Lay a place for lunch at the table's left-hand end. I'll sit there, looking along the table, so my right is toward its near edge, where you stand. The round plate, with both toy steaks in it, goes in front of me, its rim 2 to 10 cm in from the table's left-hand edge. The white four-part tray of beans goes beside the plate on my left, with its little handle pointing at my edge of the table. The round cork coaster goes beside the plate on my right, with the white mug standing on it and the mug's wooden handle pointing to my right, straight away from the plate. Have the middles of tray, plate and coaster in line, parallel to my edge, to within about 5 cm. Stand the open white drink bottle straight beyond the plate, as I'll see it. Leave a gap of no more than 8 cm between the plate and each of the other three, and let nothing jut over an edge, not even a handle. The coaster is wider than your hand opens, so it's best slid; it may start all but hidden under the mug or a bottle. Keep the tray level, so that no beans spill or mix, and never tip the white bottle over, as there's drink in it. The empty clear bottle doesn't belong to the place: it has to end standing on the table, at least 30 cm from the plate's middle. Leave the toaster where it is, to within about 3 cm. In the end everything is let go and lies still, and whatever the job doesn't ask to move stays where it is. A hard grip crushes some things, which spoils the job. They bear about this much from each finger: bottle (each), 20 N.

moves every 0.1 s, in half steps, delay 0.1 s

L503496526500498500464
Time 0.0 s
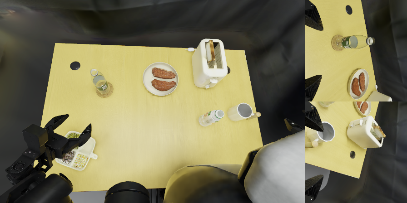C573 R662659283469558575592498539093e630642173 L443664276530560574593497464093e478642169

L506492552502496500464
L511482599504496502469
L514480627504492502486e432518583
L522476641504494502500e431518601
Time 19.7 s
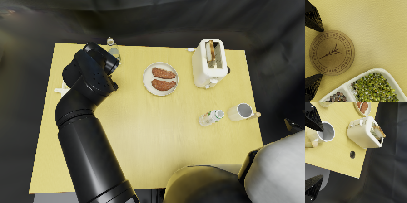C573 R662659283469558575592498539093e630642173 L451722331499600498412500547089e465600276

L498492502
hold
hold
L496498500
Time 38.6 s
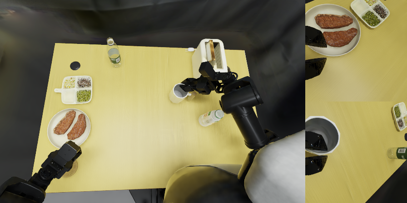C573 R551696326441576527542500591010e623651235 L430692249505589544576526440022e437571161

R504514504500498498519
R500502502500498498519
R500502500500500498516
R500500500500500500506
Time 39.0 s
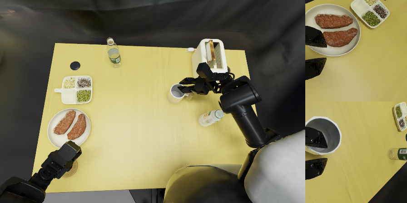C573 R551698327441577526541500591024e624650236 L430692249505589544576526440022e437571162

hold
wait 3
R514482495 L516500511498510500510
R529464487 L531500521496518500510
R559440479 L564498543496534500508
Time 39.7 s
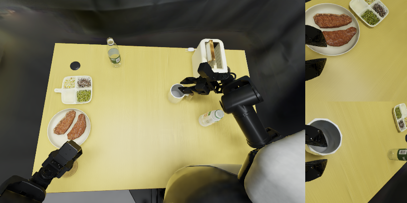C573 R552696326441577526541500591027e626650236 L431693250506590543573525437027e436571163

R579426470 L585496558494544500500
R600422469 L609494573492550498500
R606426467 L616494581492552498500
R614432465 L622494586494550498500
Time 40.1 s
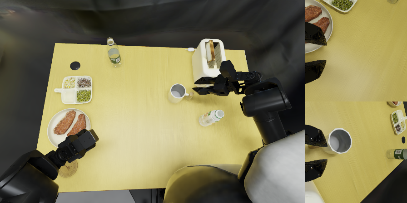C573 R569681319441576526540501592027e639647232 L448692261518592534551521417032e428574176

R614436463 L622492586494544500500e458554620
R618446463 L624492586494540498500e468554635
R622450462 L628490588494536498500
R628458462 L622492588494528498500
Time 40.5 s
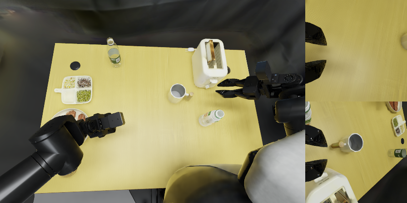C573 R591668312440576525540500592027e653641222 L472692277528594522525515404032e421583201

R628464462 L624490588496524496500
R632472458 L620492590496518496500
R634476458e537460426 L620492590496514498500
R632484460e537456432 L620492590496506496500
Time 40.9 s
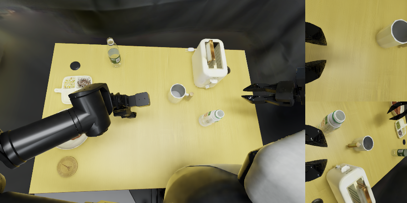C573 R616661303440576526539500592027e661635209 L496691293533594513512509401032e425589233

R630486460 L624492588496502494500
R600494469 L620492588496496494500
R573496477e520468467 L622494586494490492500
R535500488e523464475 L618494582494484492500
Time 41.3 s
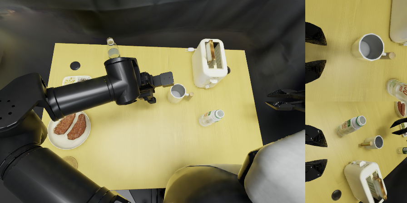C573 R638658296441576526540500592027e666629199 L520690310536593509514504401032e439593258

R516504495 L614494579496482492500e595520574
R502504496 L589494560498484492500e574514551
L562496543498486494500
Re512482495 L529500521498492496500
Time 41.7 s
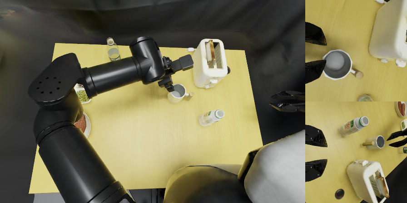C573 R641658295441576526541500591027e669625196 L540688324540591511526501403032e455597271

Re512482495 L514500507
hold
hold
L504498498
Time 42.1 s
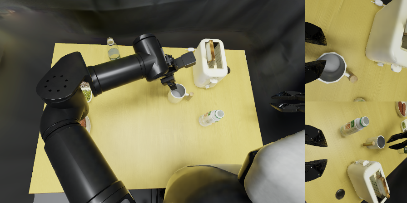C573 R641658295441577526541500591027e670623196 L542689325541591512528500404032e457598273

L504498498
hold
hold
hold
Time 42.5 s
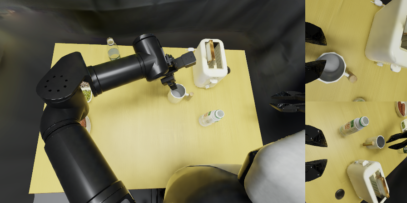C573 R641658295441576526541500591027e670623196 L542688325541590512528500404032e458598273

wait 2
L506516502
L512530505
L516544503
L518548505
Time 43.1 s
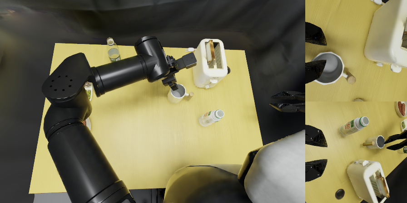C573 R641658295441576526541500591027e670623196 L544692326541590512528500404032e459600273

L512540503
L506526502
L502514504500500502468
L500508504500500502468
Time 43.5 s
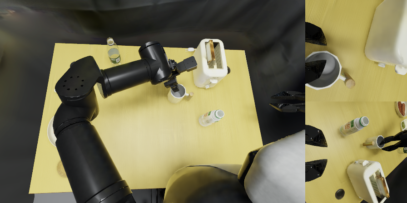C573 R641658295441576526541500591027e670623196 L547698326541590512528499404027e463603274

L498504502500500500478
L498502500500500500494
L496488500500500500494
L496474500500500502494
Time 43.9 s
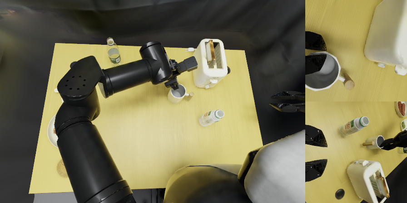C573 R641658295441576526541500591027e670623196 L547699326541590511528499404007e464603274

L496464506
L500464508
L498480508
L498490506
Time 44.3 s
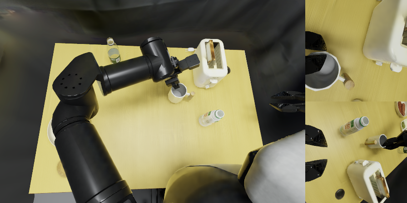C573 R641658295441576526541500591027e670623196 L547693326540591511527499404007e463601275

L496496504
L496496504
L496498506
L498498506
L498498504
L498498504
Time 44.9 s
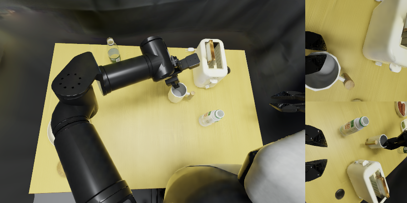C573 R641658295441576526541500591027e670623196 L547693326540591511528499404007e463600275

hold
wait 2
L487500487500506500494
L471500477500512500494
L444502453500522500494
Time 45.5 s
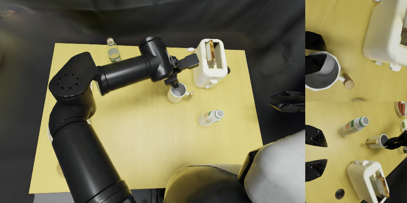C573 R641658295441576526541500591027e670623196 L546692325541591510525500403007e460599274

L429502437500530500494
L410504422498534502494
L402504413498538502494
L400504409498536502494
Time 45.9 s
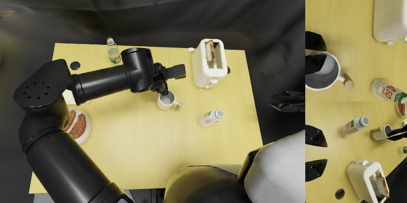C573 R641658295441576526541500591027e670623196 L531692313543590501502501400007e446595265

L400504407498534502494
L404502405498534500494
L404502405498534500494
L404504405498532500494
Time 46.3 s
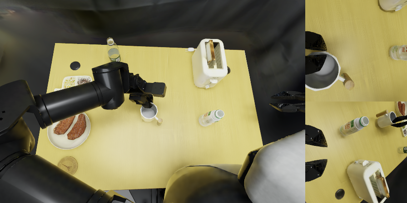C573 R641658295441576526541500591027e670623196 L512691295541591490475501403007e432590249

L406502406498530500494
L408502404498528502494
L410502404498528500494
L410500406498526500494
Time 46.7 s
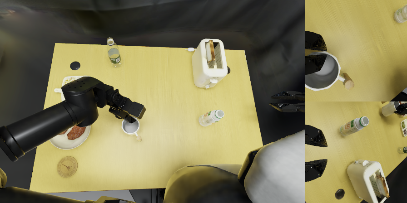C573 R641658295441576526541500591027e670623196 L493691276537591481452501412007e423588230

L406502410498524500494
L406502416498522500494
L400502417498522502494
L396502419498522502494
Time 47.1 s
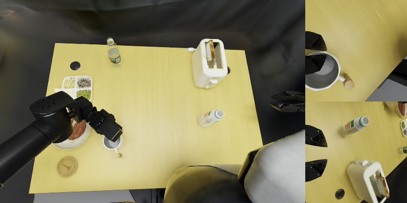C573 R641658295441576526541500591027e670623196 L474691258533591473436501424007e420587212

L395502425498520500494
L391500431498518500494
L387500435500518502494
L385500439500518502494
